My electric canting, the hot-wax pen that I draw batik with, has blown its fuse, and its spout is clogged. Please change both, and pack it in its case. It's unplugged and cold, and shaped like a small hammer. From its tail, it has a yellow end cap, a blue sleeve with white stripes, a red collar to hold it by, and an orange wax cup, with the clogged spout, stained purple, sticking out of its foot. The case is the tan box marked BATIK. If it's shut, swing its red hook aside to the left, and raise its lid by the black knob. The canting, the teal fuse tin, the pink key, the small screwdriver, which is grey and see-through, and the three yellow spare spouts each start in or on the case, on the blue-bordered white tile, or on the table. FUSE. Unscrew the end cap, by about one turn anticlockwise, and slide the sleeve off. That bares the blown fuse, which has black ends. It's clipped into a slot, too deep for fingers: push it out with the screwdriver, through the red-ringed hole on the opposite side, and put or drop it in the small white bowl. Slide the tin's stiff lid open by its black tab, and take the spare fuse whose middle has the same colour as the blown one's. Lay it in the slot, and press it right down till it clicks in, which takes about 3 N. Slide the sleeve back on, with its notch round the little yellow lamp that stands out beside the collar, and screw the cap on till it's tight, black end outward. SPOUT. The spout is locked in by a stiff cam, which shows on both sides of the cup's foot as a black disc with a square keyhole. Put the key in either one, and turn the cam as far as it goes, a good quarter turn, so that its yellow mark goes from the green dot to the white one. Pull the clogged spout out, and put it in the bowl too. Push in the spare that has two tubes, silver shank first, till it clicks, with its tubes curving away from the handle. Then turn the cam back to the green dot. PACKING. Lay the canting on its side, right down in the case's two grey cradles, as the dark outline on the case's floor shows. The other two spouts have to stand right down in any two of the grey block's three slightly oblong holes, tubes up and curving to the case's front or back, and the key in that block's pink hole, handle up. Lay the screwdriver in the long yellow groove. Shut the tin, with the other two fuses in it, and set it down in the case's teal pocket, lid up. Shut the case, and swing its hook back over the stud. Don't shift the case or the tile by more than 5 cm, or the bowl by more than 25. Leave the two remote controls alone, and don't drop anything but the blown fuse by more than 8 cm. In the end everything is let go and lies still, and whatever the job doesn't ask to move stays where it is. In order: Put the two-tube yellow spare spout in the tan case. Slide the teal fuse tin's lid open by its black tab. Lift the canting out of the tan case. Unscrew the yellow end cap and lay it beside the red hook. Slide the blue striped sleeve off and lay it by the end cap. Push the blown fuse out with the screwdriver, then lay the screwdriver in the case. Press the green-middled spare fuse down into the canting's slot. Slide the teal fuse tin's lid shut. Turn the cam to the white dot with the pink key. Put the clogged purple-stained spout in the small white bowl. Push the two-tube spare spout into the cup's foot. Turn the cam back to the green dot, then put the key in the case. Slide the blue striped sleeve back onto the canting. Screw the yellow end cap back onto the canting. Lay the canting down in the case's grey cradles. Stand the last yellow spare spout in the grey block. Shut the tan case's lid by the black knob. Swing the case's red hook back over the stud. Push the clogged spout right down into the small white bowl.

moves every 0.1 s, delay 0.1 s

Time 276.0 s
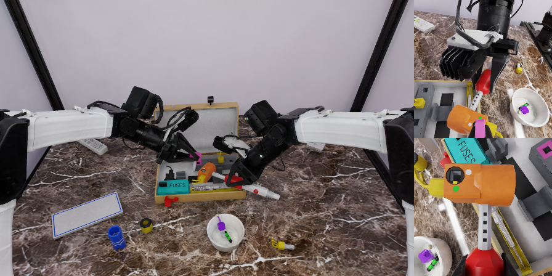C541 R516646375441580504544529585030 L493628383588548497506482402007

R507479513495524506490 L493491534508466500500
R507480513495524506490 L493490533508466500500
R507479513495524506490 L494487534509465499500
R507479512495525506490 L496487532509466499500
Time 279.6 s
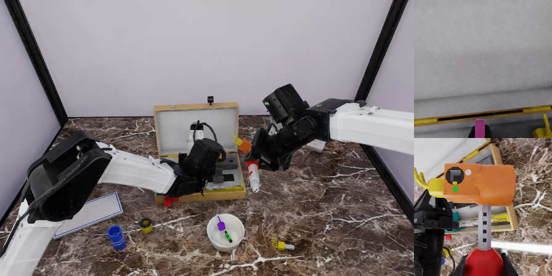C541 R528632380455582535581554478030 L493648407500538592600501500007

R500503501 L498500502
R500503501 L497500503
R500503501 L497500503
R500503501 L497500503
R500503501 L498500502
R500503501
R500503501
R500502501
R500502501
R500502501
R500502501
R500502501
R500502501
R500502501
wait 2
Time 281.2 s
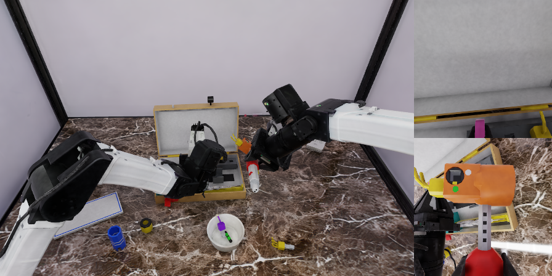C541 R528633380455582534581554478030 L493648406499538592600501500007

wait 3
L499499502500498500500
L497499505500496499500
L497499505500496500500
L495500505500496500500
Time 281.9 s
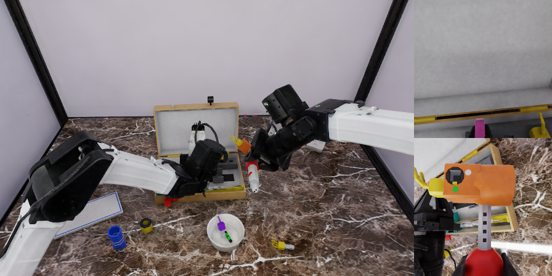C541 R528633380455582534581554478030 L494648407499538592600500501007

L494500503500496500500
L493500503500496500500
L493500502500496500500
L494500502500497501500
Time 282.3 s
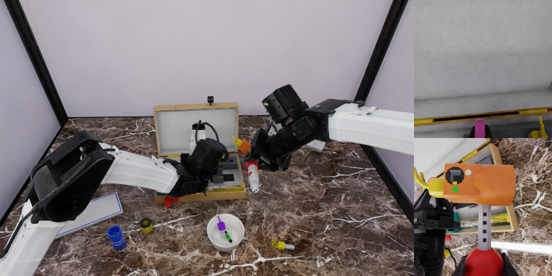C541 R528633380455582534581554478030 L494648408499538592600499501007

L494500501500497501500
L494500501501497501500
L494500501501497501500
L495500501
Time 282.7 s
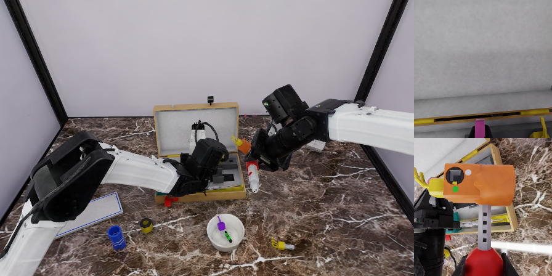C541 R528633380455582534581554478030 L493648408498538592600500503007

L497500501
hold
hold
L501498500
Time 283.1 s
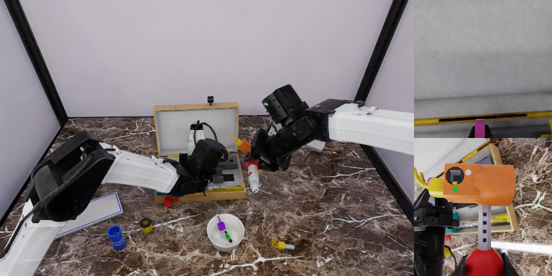C541 R528633380455582534581554478030 L492649408496538592600501504007

L501498500
L501499500
hold
hold
L501498500
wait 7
L501500500
L501501499
L500502499
L500503499
L500507499
L500511499
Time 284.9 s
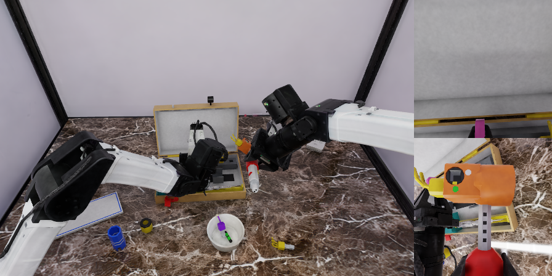C541 R528633380455582534581554478030 L492648408496537593600500504007

L499512498
L499516498
L498519498
L498520497
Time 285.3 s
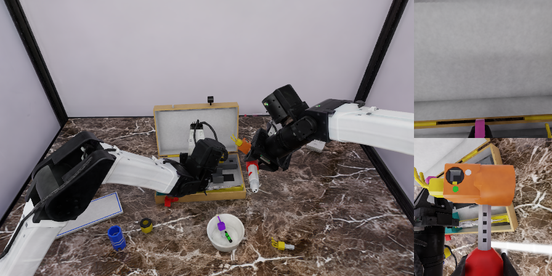C541 R528633380455582534581554478030 L493648409496536593600498504007

L498518497498500502500
L497518496497500503500
L496518496497500503500
L496518496497500503500
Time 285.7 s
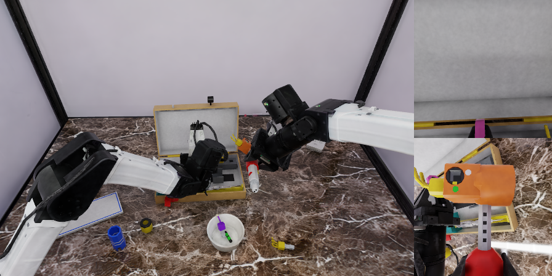C541 R528633380455582534581554478030 L493648409497535594600497505007

L496518496497500503500
L496518496496500503500
L496518495496501504500
L497518495496501504500
L497517495496501504500
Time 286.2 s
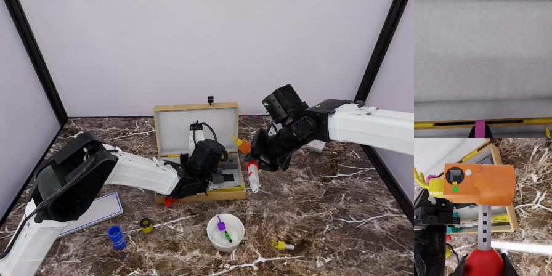C541 R528633380455582534581554478030 L493648409497534594600495505007

L497517496495501505500
L497517496495501505500
R501500502501504500490 L497513495495501505500
R503501505503509500490 L497509495495501505500
R503501505503509500490 L497510496495501505500
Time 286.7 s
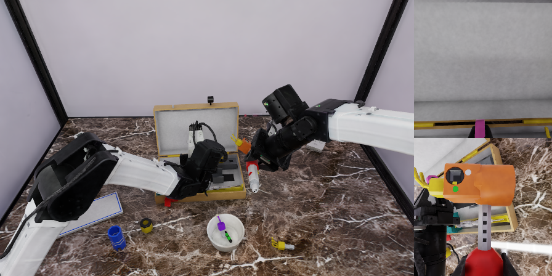C541 R528633381455582536581554477030 L493648409497534594600495505007

R504502506503511500490 L497507496495501506500
R504501504503512500490 L497504495495501506500
R504501503503512500490 L497502496495502506500
R504501503503513500490 L497500495495502506500
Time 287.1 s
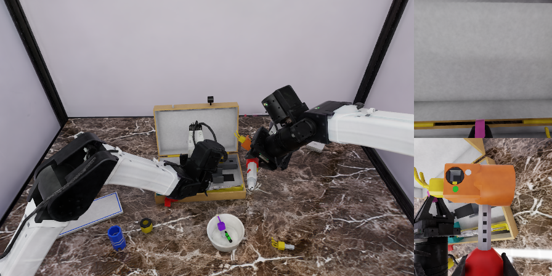C541 R529633383459581542579554471030 L493648409497534594600495506007

R505499503504514500490 L497496496495501506500
R505498504504514500490 L497495496495501505500
R504498502503510500490 L498495496496502505500
R504497500502507500490 L498495496496502505500
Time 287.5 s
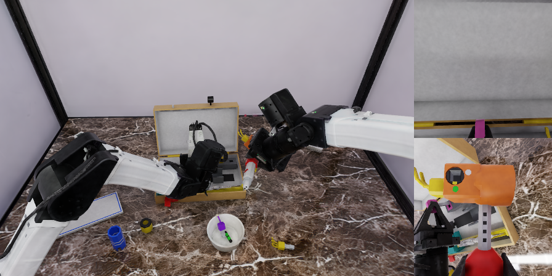C541 R530634384464580547576555465030 L493648409496534594600495506007

R503497499502505500490 L498494496496502505500
R502498498502503500490 L497495496496502505500
R502498498502503500490 L498495496496502505500
R501498497 L498495496496502504500
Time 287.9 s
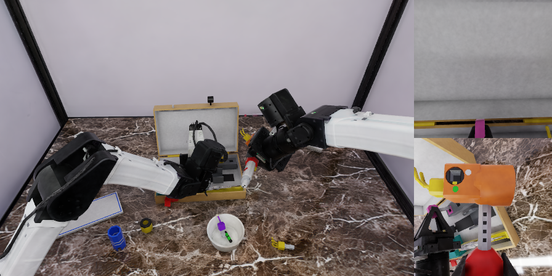C541 R530634385465580549575555463030 L492648409496536593600497505007

R502497497 L499496497497501503500
R501495498 L500495499
R501493500 L500491501
R501494500 L501490501
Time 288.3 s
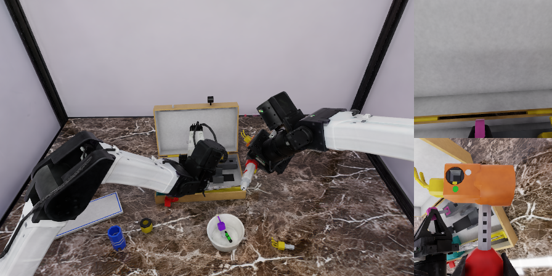C541 R530634384466580550575555462030 L492650408496539592600500504007

R500497500 L501490501
L500491500
R500503499 L500490500
R500503499 L500491500
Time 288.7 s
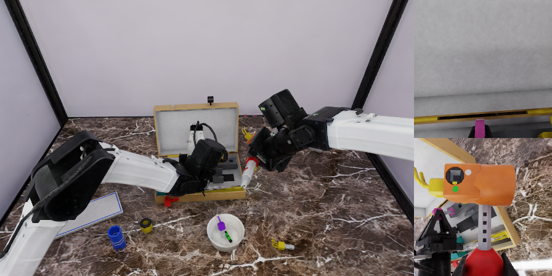C541 R530633384466579551574556463030 L492650408496540592600501504007

R500503499 L500491500
L500490501
L500491500
L500491500
L500493500
L500496500
L501499501
L501502501
L501505501
L501507501
L501510501
L501513501
L501513501
L501513501
L501513501
L501513501
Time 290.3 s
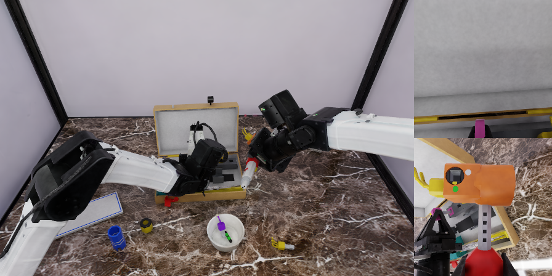C541 R530633384466579551574556462030 L492650408496540592600501504007

L501511501
L500506502503499499500
L500499502503499498500
L500498501
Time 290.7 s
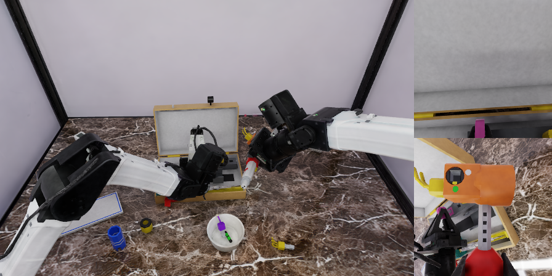C541 R530633384466579551574556462030 L492653408496539592600500504007

L501498501
L501498501
L501498501
L501498501
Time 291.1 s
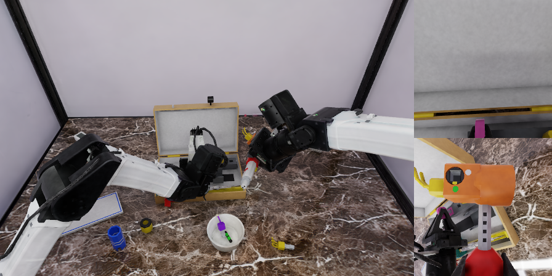C541 R530633384466579551574556462030 L492653408496538592600500505007

L502498501
L501499501
L502498500
L502499500
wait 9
L501499501500500500518
L501499501500500500518
L501499501500500500513
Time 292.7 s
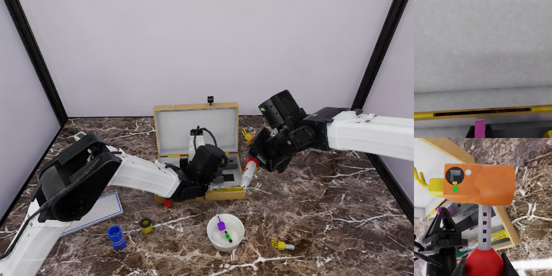C541 R530633384466579550574556462030 L492654408496538592600501505024

L501496501
L501494501
L501494501
R496500500499500501490 L503482494
R491499499 L504470487
R488499499498500502490 L503457481
